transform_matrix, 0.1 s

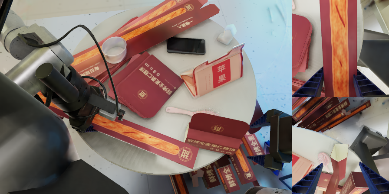R 381 -391 102, -7 33 -94, -92 -38 -7, 85. L 188 0 89, 9 -29 -95, -97 -23 -3, 56. Camera 70 -250 765, 35 25 -90, 57 -82 0
right matrix: 0.380 -0.923 -0.066 0.381 -0.866 -0.380 0.326 -0.391 -0.326 -0.067 -0.943 0.102; gripper: 0.085
left matrix: 0.209 -0.973 0.094 0.188 -0.930 -0.227 -0.290 0.000 0.304 -0.027 -0.952 0.089; gripper: 0.056

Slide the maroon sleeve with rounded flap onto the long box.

right matrix: 0.378 -0.923 -0.072 0.378 -0.844 -0.376 0.383 -0.376 -0.381 -0.084 -0.921 0.075
left matrix: 0.172 -0.982 0.073 0.195 -0.933 -0.186 -0.309 0.025 0.318 -0.015 -0.948 0.100; gripper: 0.050
